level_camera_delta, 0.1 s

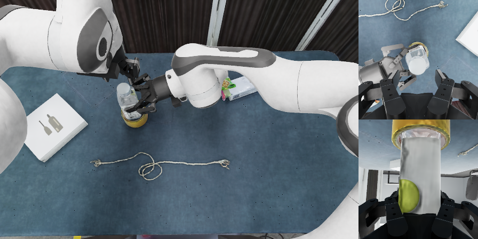R -171 743 364, -92 33 -20, 21 0 -98, 53. L -169 602 365, 0 100 -1, -99 0 13, 60. Camera 883, 0 93 37, 100 0 0

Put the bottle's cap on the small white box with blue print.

R501507501500500500461 L500507501501500500501
